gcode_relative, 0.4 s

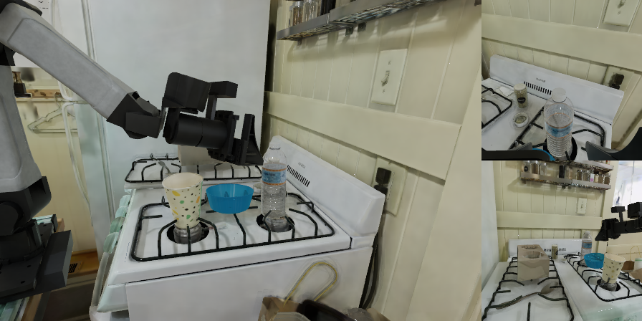R 443 -64 191, 95 19 -23, 22 -97 8, 73. Camera 175 -539 367, 44 84 -31, 89 -45 4

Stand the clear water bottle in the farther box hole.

G91 G1 X7.3 Y1.5 Z-12.8 A0.6 B1.6 C-0.4 S72.7
